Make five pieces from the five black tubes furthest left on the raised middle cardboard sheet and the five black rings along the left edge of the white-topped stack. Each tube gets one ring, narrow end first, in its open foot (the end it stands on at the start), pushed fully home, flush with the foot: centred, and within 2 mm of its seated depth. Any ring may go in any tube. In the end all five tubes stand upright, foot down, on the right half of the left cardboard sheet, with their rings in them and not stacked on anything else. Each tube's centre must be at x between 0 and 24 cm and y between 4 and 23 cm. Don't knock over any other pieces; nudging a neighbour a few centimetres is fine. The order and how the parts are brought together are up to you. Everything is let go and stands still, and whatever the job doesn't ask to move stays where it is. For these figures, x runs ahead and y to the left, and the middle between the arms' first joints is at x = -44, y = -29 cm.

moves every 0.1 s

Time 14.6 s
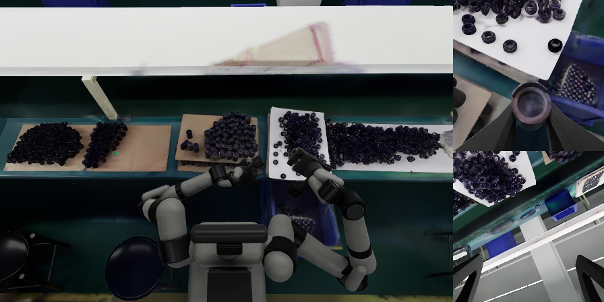C561 R567694351502561579414460532090e601726260 L541763365573562531536504407027e431740320

L550507482500504500490
L532508489
L520506493e523520493
L507504499e513515492
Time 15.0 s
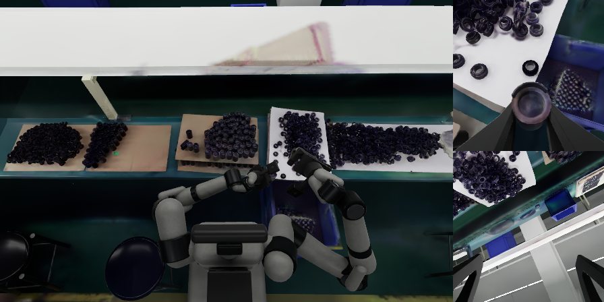C561 R567694351502561579414460532090e601726260 L553765361573561530534506406027e442746321

L503503497
hold
hold
hold
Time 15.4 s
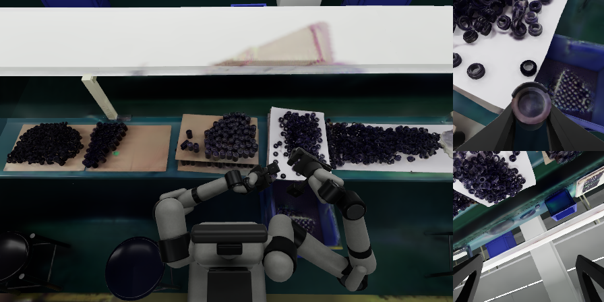C561 R567694351502561579414460532090e601726260 L554766361573562530534506406027e444747320

hold
hold
L506500502
L512500504
L523501509
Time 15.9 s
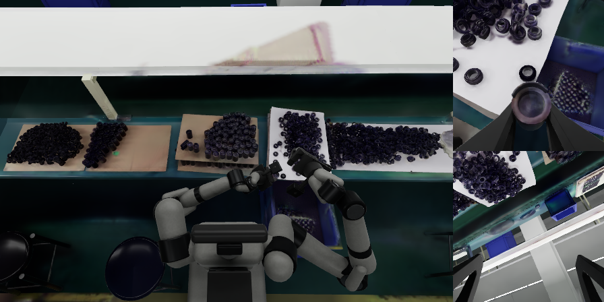C561 R567694351502561579414460532090e601726260 L557767362573562529534504406027e447748321

L531502512e534507503
L533500511e535507502
L531500508
L517507505
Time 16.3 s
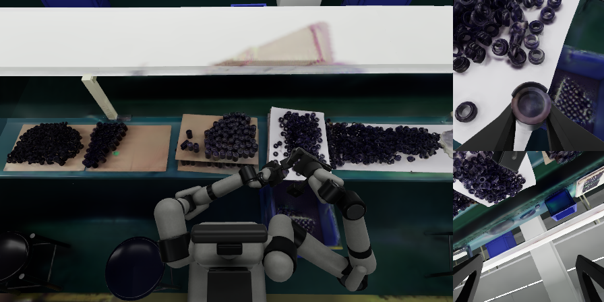C561 R567694351502561579414460532090e601726260 L568768366572562529534505406027e458749323

L506509503
L501512500
L499516500e498508492
L496517499e496509491
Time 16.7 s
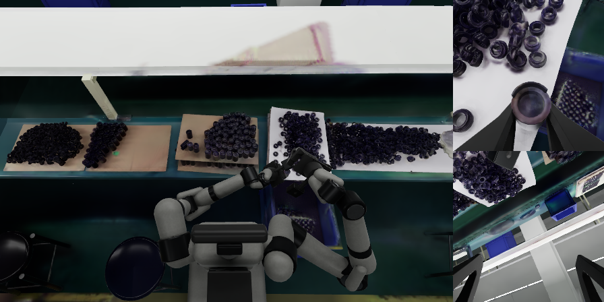C561 R567694351502561579414460532090e601726260 L570771367573561529533505406027e459750322

L494517498
L493517499
L492520498
L493517498
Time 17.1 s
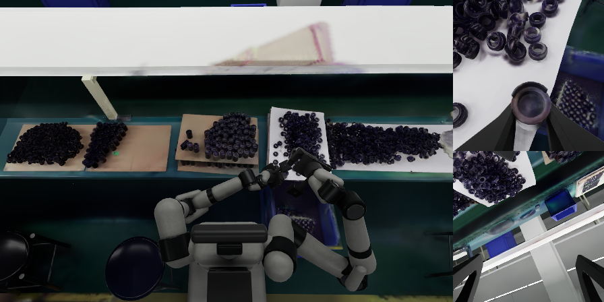C561 R567694351502561579414460532090e601726260 L569774367574560530534505406027e458751320

L494513499
L497505499
L499500500
L501484500
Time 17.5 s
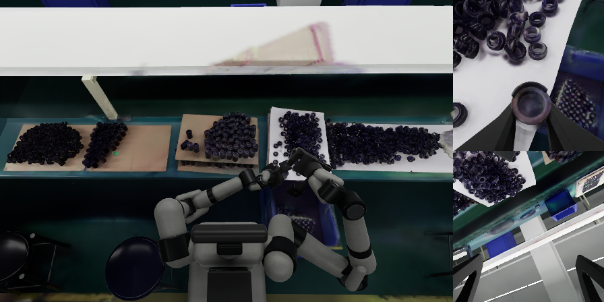C561 R567694351502561579414460532090e601726260 L569773366573561529534505406027e458751320

L503470500
L492469496
L480473495502499498490
L464489491e473507488
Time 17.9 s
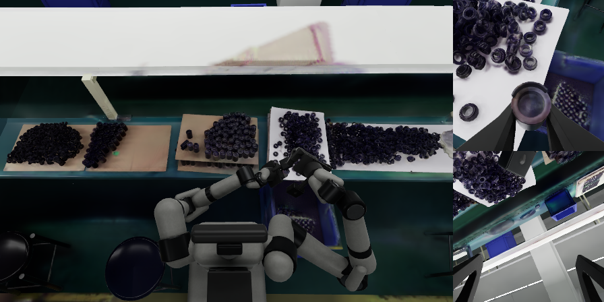C561 R567694351502561579414460532090e601726260 L567761363575559528532504405027e458751321

L455500489501498503490e465508484
L466502489
L478503494
L488504499
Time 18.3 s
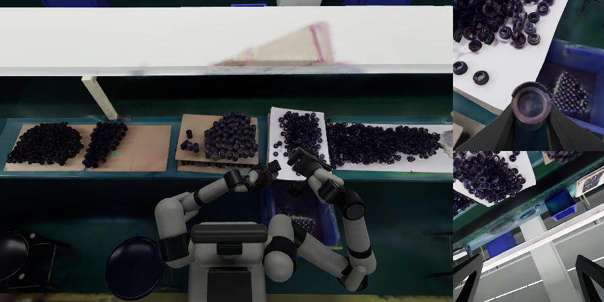C561 R567694351502561579414460532090e601726260 L554760360573561530533506406027e448752317

L495503499
L498503500
L498502500
L498502500
L498502500
L499502500
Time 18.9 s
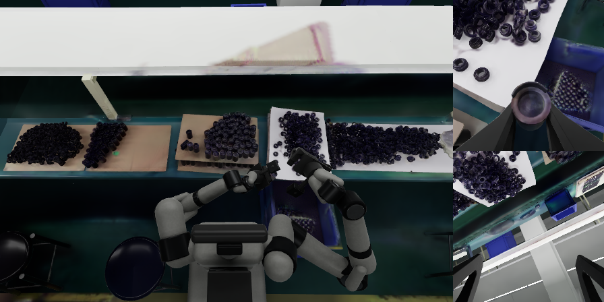C561 R567694351502561579414460532090e601726260 L553761360573561530534506406027e446752317

hold
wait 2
L494499504
L488499507
L474498517
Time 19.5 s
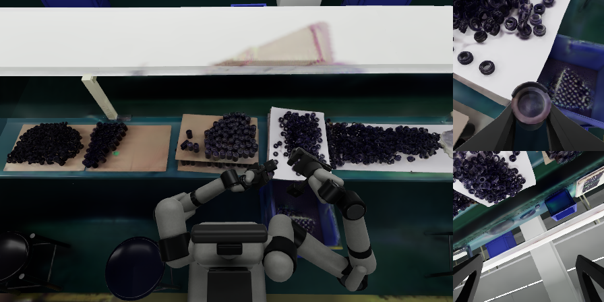C561 R567694351502561579414460532090e601726260 L549762362573562530534505406027e443751316

L464497523
L452497532501497499490
L448499532500494499490
L445501531500491499490e461484488
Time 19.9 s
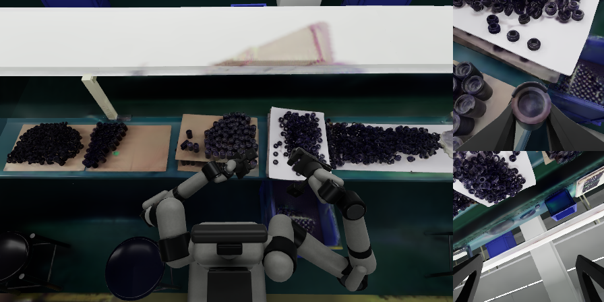C561 R567694351502561579414460532090e601726260 L529760375572560535540505409027e428746314

L446502529500490498490e464484486
L443502532501489499490
L443501534501488499490
L447502529500489498490
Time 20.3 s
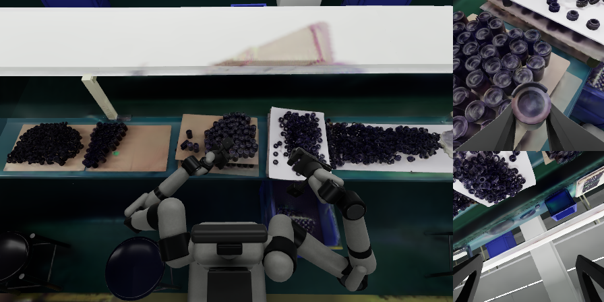C561 R567694351502561579414460532090e601726260 L505760389566558548555506417027e416741307

L448502529499490497490
L446503531499490498490e481486490
L445504532500489498490e483484493
L444502532500488499490
